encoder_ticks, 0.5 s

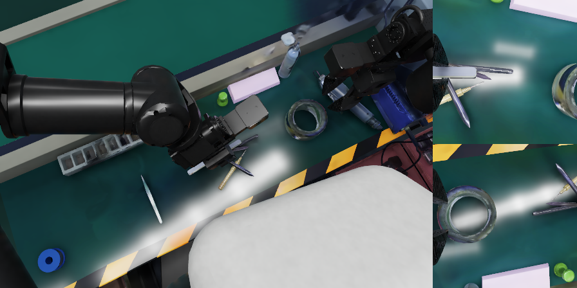R joints -43 -58 48 -118 10 36 88, 399 -222 152, -6 24 -97, 98 21 0, 29. L joints -93 35 -112 -120 115 45 38, 312 20 93, 14 -27 -95, -89 -46 -1, 12. Camera 148 58 846, 23 -2 -97, -7 -100 0
1564,1383,2590,705,2164,2462,3047,29,993,2446,772,678,3351,2566,2478,12

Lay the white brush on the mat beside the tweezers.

1564,1383,2590,705,2164,2462,3047,28,1026,2500,762,639,3444,2468,2617,0
